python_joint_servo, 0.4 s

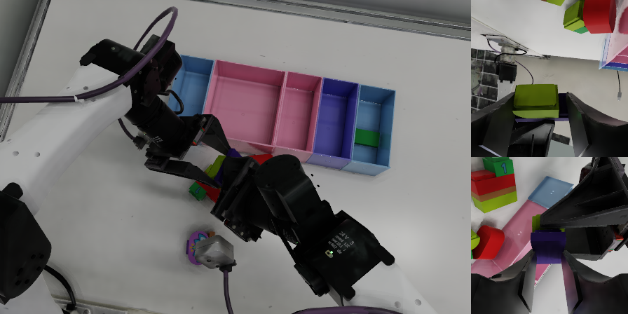R joints 46 95 67 -17 -17 -102, 310 45 166, 25 69 -68, 30 61 73, 31. L joints -16 119 97 -77 41 -88, 318 73 147, -31 -60 -74, 94 -29 -16, 59. Camera 187 21 746, 25 4 -97, 17 -99 0
right.servo_j([0.802, 1.653, 1.162, -0.292, -0.303, -1.782])
right.gripper.move(0.031)
left.servo_j([-0.272, 2.085, 1.687, -1.344, 0.717, -1.540])
left.gripper.move(0.059)

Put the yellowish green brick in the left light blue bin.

right.servo_j([0.763, 1.562, 1.147, -0.370, -0.323, -1.806])
right.gripper.move(0.000)
left.servo_j([-0.274, 2.091, 1.694, -1.363, 0.714, -1.544])
left.gripper.move(0.017)
